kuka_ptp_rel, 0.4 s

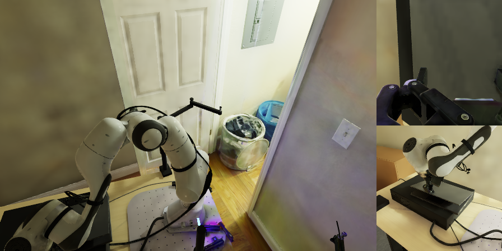R joints 149 24 50 -113 -55 108 41, -14 580 74, 55 6 -83, -83 -7 -56, 84. Camera -550 181 1000, 73 -21 -65, -27 -96 0

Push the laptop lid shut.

PTP_REL {A1 -0.78, A2 2.50, A3 1.03, A4 -0.08, A5 -2.28, A6 -0.25, A7 1.93}
